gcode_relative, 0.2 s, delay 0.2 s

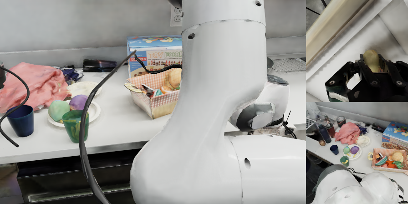R 376 -275 75, 3 -2 -100, 61 79 0, 39. Camera -262 130 727, 86 -10 -49, -12 -99 0

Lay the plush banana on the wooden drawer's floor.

G91 G1 X0.0 Y0.0 Z0.0 A-0.1 B0.0 C-0.2 S58.0
